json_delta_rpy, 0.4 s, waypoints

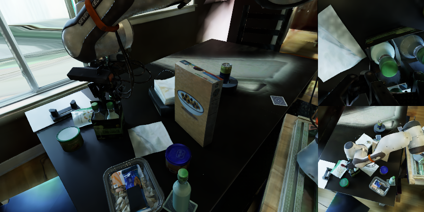R 682 189 156, -1 3 -100, 93 38 0, 45. Camera 193 510 545, 50 -64 -59, -80 -60 -4

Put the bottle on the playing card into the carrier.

{"arm": {"position": {"x": -2.5, "y": 0.1, "z": 8.8}, "rotation": {"roll": 0.1, "pitch": 0.0, "yaw": -0.1}}}
